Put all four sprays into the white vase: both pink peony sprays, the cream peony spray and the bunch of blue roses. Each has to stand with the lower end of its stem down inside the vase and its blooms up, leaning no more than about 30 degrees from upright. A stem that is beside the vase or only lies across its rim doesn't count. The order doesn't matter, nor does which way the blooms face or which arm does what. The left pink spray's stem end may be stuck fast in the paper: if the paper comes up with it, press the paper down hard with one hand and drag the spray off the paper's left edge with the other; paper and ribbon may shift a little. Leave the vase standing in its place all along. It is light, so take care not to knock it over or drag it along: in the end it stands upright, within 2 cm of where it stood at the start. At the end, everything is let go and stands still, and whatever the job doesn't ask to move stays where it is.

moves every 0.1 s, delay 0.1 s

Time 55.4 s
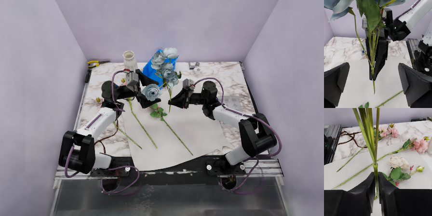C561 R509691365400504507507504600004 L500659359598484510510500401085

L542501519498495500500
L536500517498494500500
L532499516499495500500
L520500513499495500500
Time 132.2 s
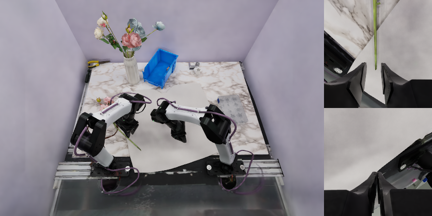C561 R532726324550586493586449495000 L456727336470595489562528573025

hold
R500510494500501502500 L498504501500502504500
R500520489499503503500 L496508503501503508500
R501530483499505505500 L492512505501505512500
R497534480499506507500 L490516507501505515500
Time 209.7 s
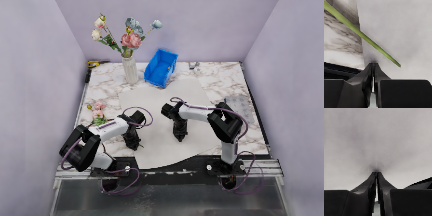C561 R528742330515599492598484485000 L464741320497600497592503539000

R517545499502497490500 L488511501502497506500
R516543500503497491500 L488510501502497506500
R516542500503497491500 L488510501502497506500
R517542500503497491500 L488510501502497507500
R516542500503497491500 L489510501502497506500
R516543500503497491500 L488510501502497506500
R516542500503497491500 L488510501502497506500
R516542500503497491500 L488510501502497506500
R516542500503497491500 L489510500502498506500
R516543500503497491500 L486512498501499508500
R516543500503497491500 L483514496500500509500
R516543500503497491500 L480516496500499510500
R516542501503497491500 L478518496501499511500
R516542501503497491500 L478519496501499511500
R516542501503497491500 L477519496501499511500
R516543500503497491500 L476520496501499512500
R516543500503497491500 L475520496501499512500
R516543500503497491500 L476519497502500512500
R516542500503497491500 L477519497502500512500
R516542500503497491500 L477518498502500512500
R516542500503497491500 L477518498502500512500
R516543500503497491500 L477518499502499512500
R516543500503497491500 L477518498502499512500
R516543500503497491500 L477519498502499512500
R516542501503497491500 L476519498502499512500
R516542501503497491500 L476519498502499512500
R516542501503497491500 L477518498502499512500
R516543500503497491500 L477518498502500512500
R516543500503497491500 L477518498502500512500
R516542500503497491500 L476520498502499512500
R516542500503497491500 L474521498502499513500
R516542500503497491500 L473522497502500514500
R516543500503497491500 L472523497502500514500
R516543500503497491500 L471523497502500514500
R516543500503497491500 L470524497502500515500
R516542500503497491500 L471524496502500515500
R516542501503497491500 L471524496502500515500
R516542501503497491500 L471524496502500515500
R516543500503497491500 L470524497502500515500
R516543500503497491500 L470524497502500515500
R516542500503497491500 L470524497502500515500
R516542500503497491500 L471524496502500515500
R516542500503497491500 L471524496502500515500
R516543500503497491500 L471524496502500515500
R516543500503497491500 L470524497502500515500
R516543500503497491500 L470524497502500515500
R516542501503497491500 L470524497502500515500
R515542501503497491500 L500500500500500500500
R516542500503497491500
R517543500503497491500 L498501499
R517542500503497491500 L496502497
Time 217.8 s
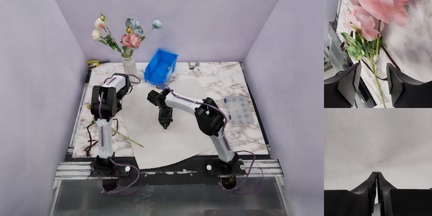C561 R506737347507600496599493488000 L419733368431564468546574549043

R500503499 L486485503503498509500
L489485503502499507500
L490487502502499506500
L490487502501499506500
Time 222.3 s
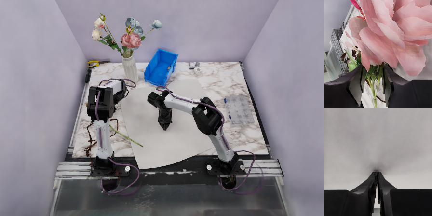C561 R506741347506600495599493488000 L410734365423558473536574557025

R519560498500500488500 L497482498498502504490
R519560498500500488500 L497486498497502503490
R519561498500500488500 L496490498496502502490
R519562498500500487500 L496493498496502501490
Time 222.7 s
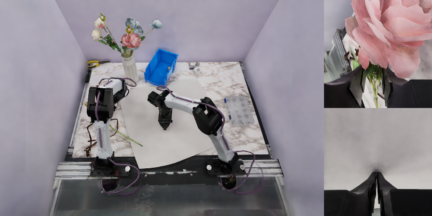C561 R506741348505600495599494488000 L411731365422556474534574557024

R519562498500500487500 L496496498497501501490
R519562498501500487500 L497497499497501501490
R519561499501500488500 L497498499
R519561499501500488500 L497498499
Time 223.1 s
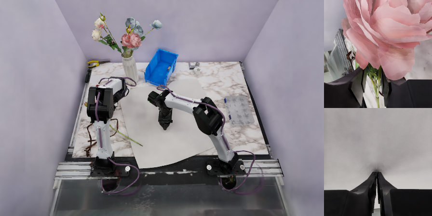C561 R506740348505600495599494488000 L410730364421556473534575557021

R520563499501500487500 L497500499
R519563499501500487500 L498500499
R519563498500500487500
R520563499501500487500
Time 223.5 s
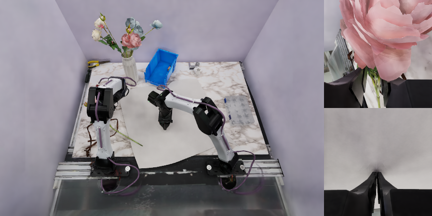C561 R506740348505600495599494488000 L410730364421555473534576556020

R519562499501500487500
R519562499501500488500
R520563499501500487500
R520562500501500487500
R520563499501500487500
R520563499501500487500
R519562499501500487500
R520563499501500487500
R520563499501500487500 L499497500500501502490
R520562500501500487500 L500493499501501503490
R520563499501500487500 L500489499501501505490
R520563499501500487500 L500485498502501506490
R519562499501500488500 L501481498503501507490
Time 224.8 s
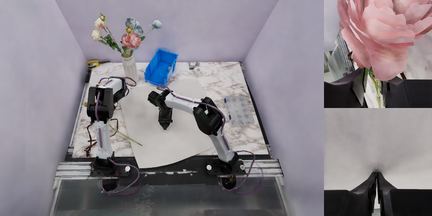C561 R506740348505600495599494488000 L410730364421555473534576556019

R520563499501500487500 L502478497503501508490
R520563499501500487500 L502475497504501508490
R519564499501500487500 L503473496504500508490
R519563499501500487500 L503475496503500506490
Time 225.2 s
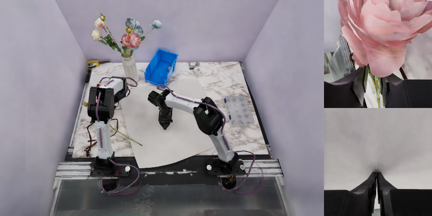C561 R506739348505600495599495488000 L410728365418552475531576557018

R519563500501500487500 L503478495503499505490
R519564500501500487500 L502480495502499504490
R519565500501500487500 L502481495502499504490
R519565499501500487500 L502481495502499503490
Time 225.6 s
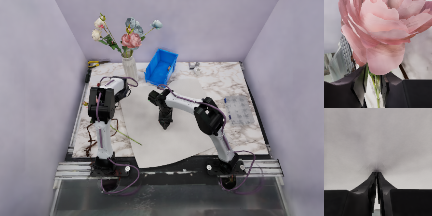C561 R506739348505600495599495488000 L411727365417550476530576557018

R519565500501500487500 L502481495502499503490
R519565499501500487500 L502482494502499503490
R519566499501500487500 L502485494
R519568499501500487500 L501489494
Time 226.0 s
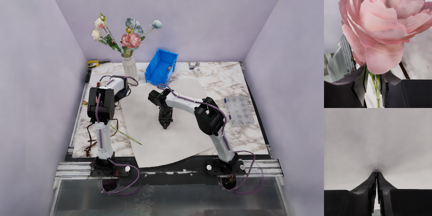C561 R506738348504600495599495487000 L411724365416550478529574560017

R519569499501500487500 L501493493497499502490
R518569499501500487500 L500495493496499501490
R518569499501500487500 L500495493496499501490
R517569500501499487500 L500496493495499500490
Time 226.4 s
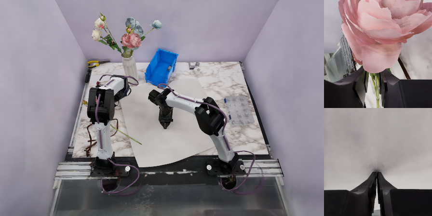C561 R506739348504600496599496487000 L411722366415548479527574562011

R519564498500500487500 L501500492494499499490
R521571496501499484500 L499512485488498496500
R524570494500499483500 L499522483485496495500
R524566497501499484500 L500522483485497495500
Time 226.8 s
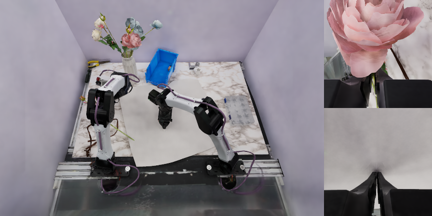C561 R505739349502600495599497487000 L412716368413547486526569567003

R523564497501499485500 L500522483486497495498
R524564497501499485500 L501518484487497495498
R524564497501499485500 L504512485489498495498
R524564497502499484500 L506506488491499495498
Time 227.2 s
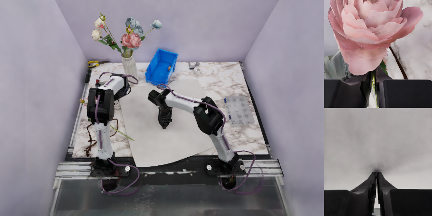C561 R505740348502600494599497487000 L409721367413546481525573564003

R524565498502499484500 L507502489493499496498
R524565498502499484500 L507501489494499496498
R524565499502499484500 L506499490494499497498
R523564499502499485500 L506498491495499497498
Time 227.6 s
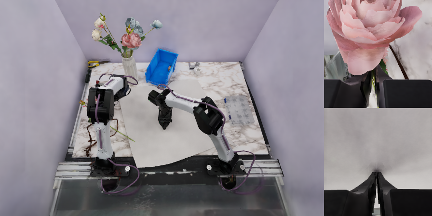C561 R505740348503600493599496487000 L409722366414547480526574562003

R523564499502499485500 L505497492496499498498
R523564499502499485500 L505497493496499498498
R523564499502499485500 L504497493496499499498
R523564499502499485500 L504496493496499499498
R523564499502499485500 L504496493496499499498
R523565500502499485500 L504496493496499499498
R522565499502499485500 L504496493496499499498
R516549500502500489500 L502496495497500500498
R510533501502500493500 L500496497
R505518501501500496500 L499496498498500501498
R499502502500500500500 L498496500499500501498
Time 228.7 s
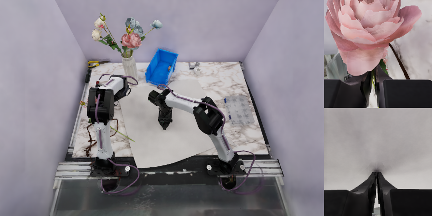C561 R505740348503600493599496487000 L410722366415548479526574561003

R499493502 L498496500
R498484502 L498496500
R504486493502500498500 L498497502
R513492483502500496500 L497498505503500503498
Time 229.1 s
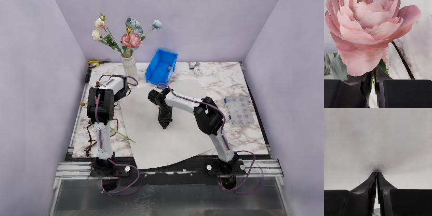C561 R505737348503600493599496487000 L410722364415548477527577558003

R524496473501500493500 L497500504505500503498
R531498467502500491500 L496501502506500503498
R530498466503500491500 L497502500506500503498
R529499466503500491500 L497503500508500503498
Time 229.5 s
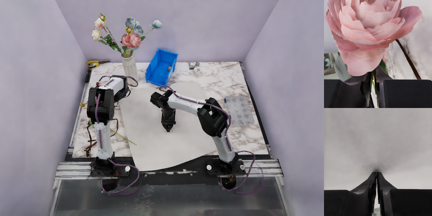C561 R513736340510599490599489488000 L410722361415546474527580553003

R529500468504500492500 L498502501511500503498
R529501469504500492500 L498501502513500503498
R530501469505501491500 L498500507515500503498
R529501469505501491500 L498499513517500502498
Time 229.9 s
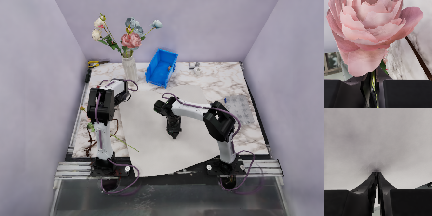C561 R521735329518598490598481490000 L410722356415544471527583549003

R530502469505501491500 L498501517517500502498
R531502469504501491500 L498502518517500502498
R529502472504501492500 L498502518517500502499
R526502474504501492500 L498502518518500502499
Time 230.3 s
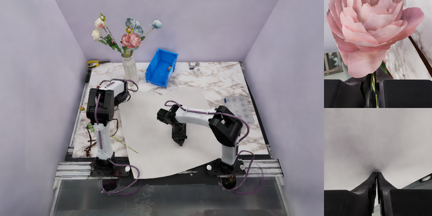C561 R530735320525596492596474490000 L410722356415544472527583549002

R519508483504501494500 L498503518517500502499
R512515490503501496500 L499505518516500502499
R508520496503501497500 L499509517514499502499
R505523499503501498500 L500510515511499501499
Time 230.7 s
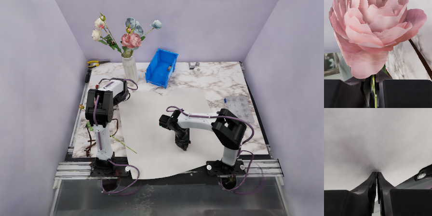C561 R533736316529596492595471490000 L410721357415546475527580554002

R503528501504501499500 L499507512509500501499
R501532503505502499500 L499505509506500501499
R502536504506502498500 L499503506503501501499
R504538505506502497500 L498500503
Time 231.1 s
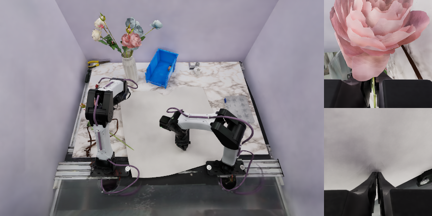C561 R533740317528596495595472489000 L410723360415548478526575561002

R506540504506502496500 L498499501
R508543504506502495500 L498498500
R510545504506502495500 L498498500
R511546505506501494500 L498498500
R509543506507501495500 L498498500
R509543506507501496500 L498498500
R509543506507501496500 L498498500
R509543506507501496500 L498498500
R509543506507501496500 L498498500
R509543506507501496500 L498498500
R509543506507501496500 L498498500
R509543506507501496500 L498498500
R509543506507501496500 L495498500499500501499
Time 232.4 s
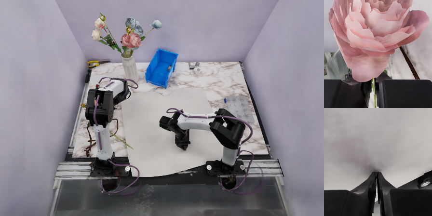C561 R533740317528596496595471489000 L410723360415548478526574561002

R509543506507501496500 L491498500499499501499
R509543506507501496500 L486498500499497501499
R509543506507501496500 L481498500499496501499
R509543506507501496500 L477497499499494501499
R509543506507501495500 L473495500500494502499
R509543506507501495500 L471492501501494503499
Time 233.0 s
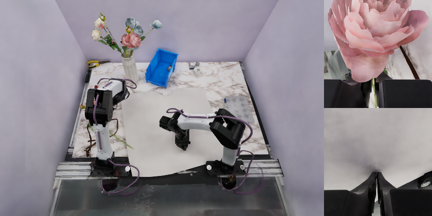C561 R533740317528596496595471489000 L408725359417549473525575561002

R509542505507501495500 L469490503502495504499
R509542505506501496500 L468488504503496505499
R509542504506501495500 L467487504503496506499
R509542504506501495500 L470485507503498507499
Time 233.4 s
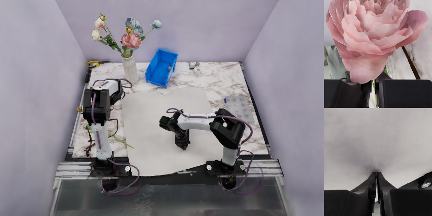C561 R533740318528596497595472489000 L405726357421551467523576561002

R509542503506501495500 L473484508503500507499
R510542503506501495500 L476484510503502508499
R511542502505501495500 L477483510504502508499
R514548500505501493500 L478484510503502508499
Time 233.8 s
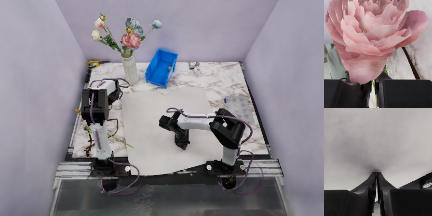C561 R531740318526596497596474488000 L402725357421550466521576562002

R517547499505500492500 L485488507503502506499
R516542501505501493500 L486488507503502506499
R516542501505501493500 L486488507503502506499
R516542501505501493500 L486488507503502506499
R516542501505501493500 L486488507503502506499
R516542501505501493500 L490489504502501505499
R516542501505501493500 L495491501500501503499
R511532501504501495500 L497492500
R507523501503500497500 L500493498499500502499
R502511502502500498500 L500493498
R500503501500500499500 L500493498
R501493500 L499493498
R500483500 L499493497
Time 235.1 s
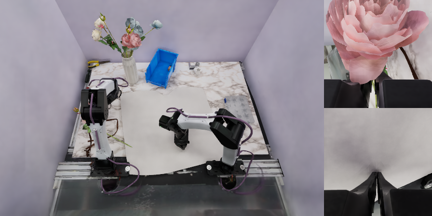C561 R531740318526597497596474488000 L402725357420550466521576562002

R507484496499500498500 L504494497500500500499
R516486491498500496500 L513499497502499497499
R524489487498500495500 L519502496504498495499
R527491485497500495500 L524502496505498494499
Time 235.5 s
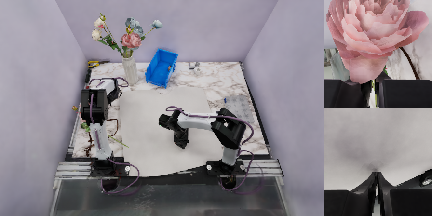C561 R532737318526597497596474488000 L401723358417546468520577560002

R525494486497500495500 L526503495506497492499
R519497489498500495500 L527504493507496491499
R513498493498500497500 L528505491507495490499
R511499493499500497500 L529508489507494489499
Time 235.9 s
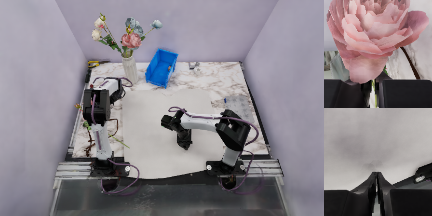C561 R535736316528596496595472488000 L405721359415546473522576561002

R511499493499500497500 L531510489507494488499
R511499493499500497500 L532512488507493488499
R509505495 L528513488506493488499
R505512497 L524514489505492488499
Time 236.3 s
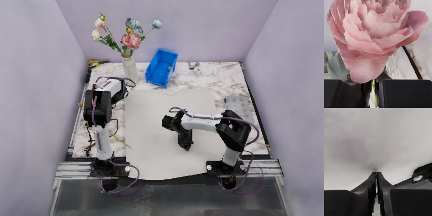C561 R537736315530595495595470489000 L409720359415548477524574563002

R502518499 L520514489504492488499
R499521501 L518514489504492489499
R495525505 L518514490504492489499
R495528508503500501500 L518514490504492489499
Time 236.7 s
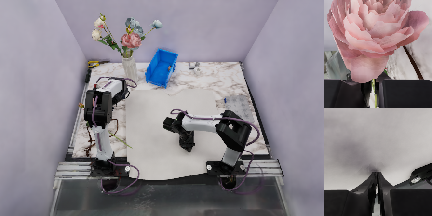C561 R539738314531595494594469489000 L409720358415548477524574563002

R497532509504500499500 L518513492504492489499
R500536510505500498500 L517511491503492489499
R504539510506499496500 L517511492502492489499
R508543510506499495500 L516510492501493490499
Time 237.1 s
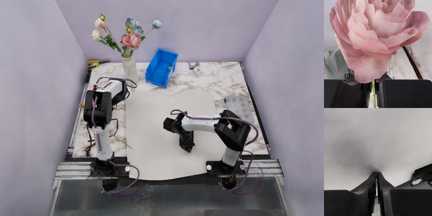C561 R539739314531595494594468489000 L409721359415549478524572565002

R510544510506499494500 L513509486501490490499
R511545511507499493500 L509509480501486490499
R511543512508499494500 L505508472501482490499
R510542512508499494500 L501506465501479490499
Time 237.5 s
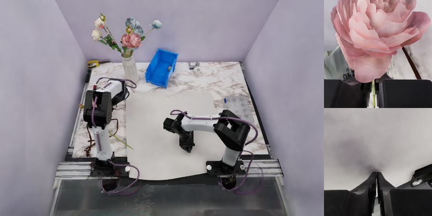C561 R539740314531595494594468489000 L409722359416549478524571566002

R510541512508499494500 L499503459501477491499
R510539512508499494500 L499501456500477491499
R510539512508499494500 L501499455498477492499
R510538512508499494500 L501499455498477492499
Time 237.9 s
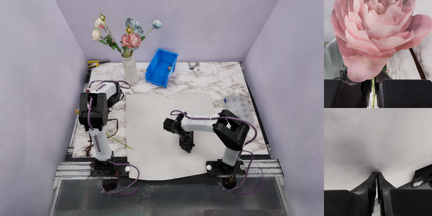C561 R539740313531595493594468489000 L405723352421552469517568572002

R510538513508499494500 L502500457496478492499
R510538513508499494500 L503499457496479492499
R510538514509499494500 L507499466495483493499
R510538514509499494500 L509499473495487493499
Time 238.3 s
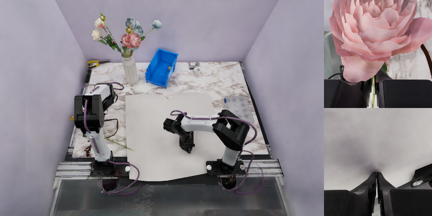C561 R539740313531595492594468490000 L401723344426554460507566575002

R510538515510499494500 L511499479495490493499
R510538515510499494500 L512499481495491493499
R510538515510499494500 L512499481495491493499
R510538515510499494500 L512499481495491493499
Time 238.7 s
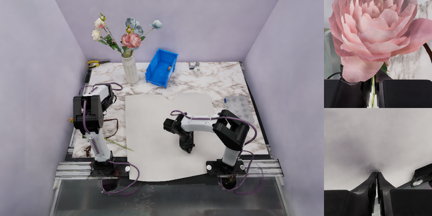C561 R539740313531595492594468490000 L401723344427554459506565575002

R510538515510499494500 L512500482495491493499
R509538515510499494500 L511499484495493493499
R509538515510499494500 L511499486495494493499
R509538516510499494500 L512500487495494493499
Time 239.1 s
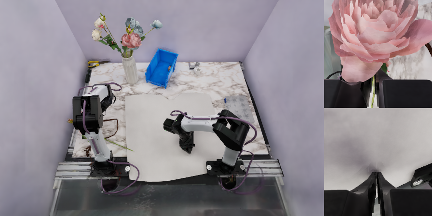C561 R539740313531595492594468490000 L401723343428554457504565575002

R509538516510499494500 L512500487495495493499
R509538516510499494500 L507498491496496495499
R509538516510499494500 L503497495497498498499
R509538516510499494500 L500496498498499500499
R509538516510499494500 L497495500499500501499
R509538516510499494500 L493494501
R509538516510499494500 L490494502
R509538516510499494500 L486493503
R509538516510499494500 L483493505
R509538516510499494500 L480492507
R509538516510499494500 L477490511499503502499
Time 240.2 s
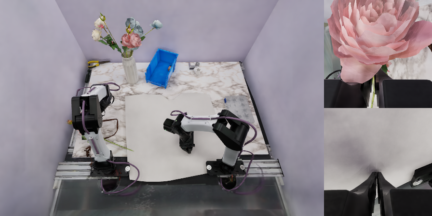C561 R539740313531595492594468490000 L400723341431555453502566575002

R509538516510499494500 L474489513500504503499
R509538516510499494500 L471488516500506504499
R509538516510499494500 L468487518500507506499
R509538516510499494500 L466486519500508507499
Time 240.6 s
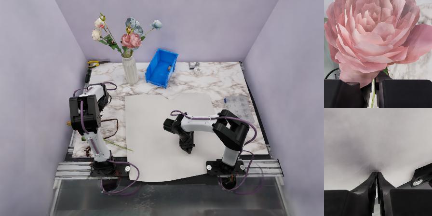C561 R539740313531595491594468490000 L400724340436559450502566575002

R509538516510499494500 L466486520500509509499
R509538516510499495500 L466486520500509510499
R509538516510499494500 L467485520501510512499
R509538516510499494500 L467485520501510512499
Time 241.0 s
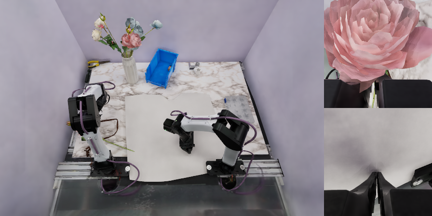C561 R539741313531595491594468490000 L400724340439560449504566575002

R509538516510499494500 L467485520501510513499
R509538516510499494500 L466485520501510513499
R509538516510499494500 L467486520501510513499
R509538516510499494500 L467486520501510513499
R509538516510499494500 L466485520501510513499
R509538516510499495500 L467485520501510513499
R509538516510499494500 L467486520501510513499
R509538516510499494500 L466486520501510513499
R509537516510499494500 L464486521501510513499
R509537516510499494500 L461487522501510513499
R509538516510499494500 L458488523501510513499
R509538516510499494500 L455488523501510513499
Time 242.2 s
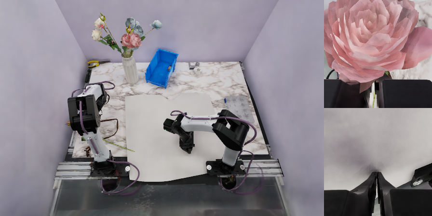C561 R539741313531595491594468490000 L400724340440561449504567574002

R509538516510499495500 L453489524501510514499
R510537516510499494500 L451489526501511515499
R510537516510499494500 L449488527502512517499
R511538516510499494500 L448488528502512517499
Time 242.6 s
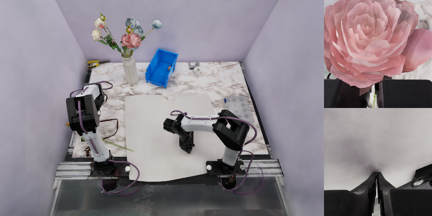C561 R539741313530595492594469490000 L398725339443563447505567574002

R511537515510499493500 L450487528502513518499
R512537515510499493500 L451486528502513519499
R513537514509499492500 L453485528502513519499
R513537514509499492500 L453485528502513519499
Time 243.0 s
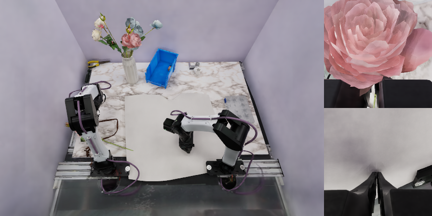C561 R538741313529595492595470489000 L398725340444563447506567574002

R513537514509499492500 L453485528502513519499
R514537514509499492500 L453485527502513519499
R514537514509499492500 L453485527502513519499
R514537514509499492500 L453485527502513519499
R514537514509498492500 L453485527502513520499
R514537514509499492500 L453485527502513520499
R514537514509499492500 L453485527502513520499
R514537514509498492500 L454485527502513520499
R514537514509499492500 L455489526502512519499
R514537514509499492500 L456493526502512518499
R514537514509499492500 L457496526502513517499
R514537514509499492500 L458500526502513516499
R514537514509498492500 L459503525502512516499
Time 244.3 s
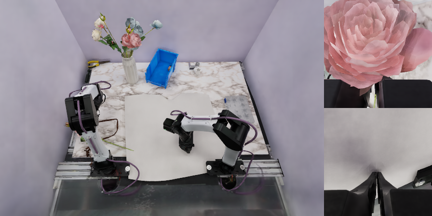C561 R538741313529595492595470489000 L397726340444564447507567574002

R514537514509499492500 L460506524501512515499
R514537514509499492500 L461508523501511514499
R515537514509499492500 L461510522501511514499
R515537514509499492500 L462511521502511513499
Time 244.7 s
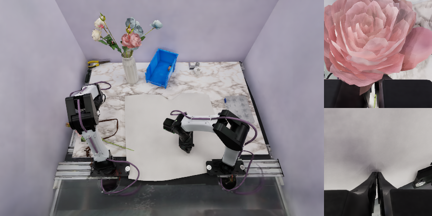C561 R538741313529595492595470489000 L397728341444564447509568573002

R515536514509498492500 L462513521502511513499
R515536513509498492500 L463514521502511513499
R515536513509499492500 L464515521502510512499
R515536513509499492500 L464512521502510513499
